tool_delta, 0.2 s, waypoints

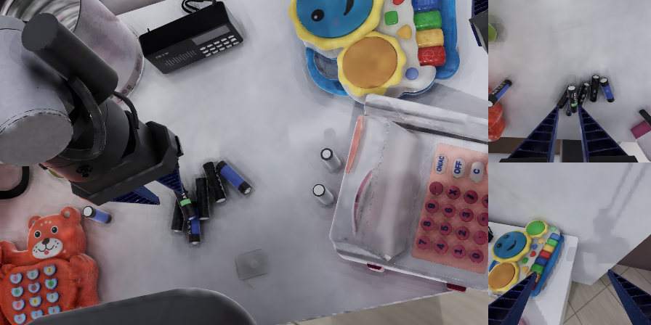R 67 684 359, -33 59 74, 91 0 41, 103. L -339 783 186, 7 99 -8, 94 -4 34, 29. Camera 835, -29 92 25, 95 30 0

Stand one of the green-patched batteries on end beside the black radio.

L499505514503490491501
